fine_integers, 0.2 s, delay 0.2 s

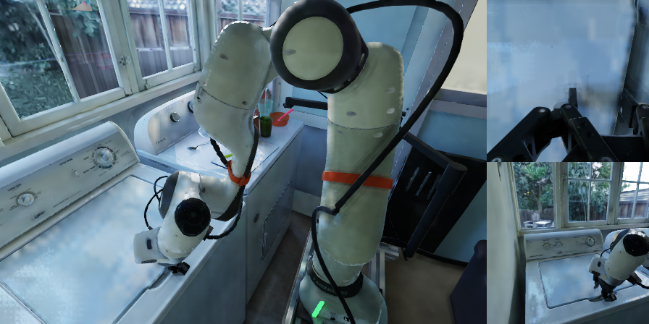R 444 137 6, 50 -9 -86, -86 -3 -50, 45. Camera 43 437 647, 35 -76 -55, -91 -42 0
44356,13667,587,-19651,19524,-6240,4530

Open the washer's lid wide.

46187,13631,3662,-20055,19765,-9475,4526
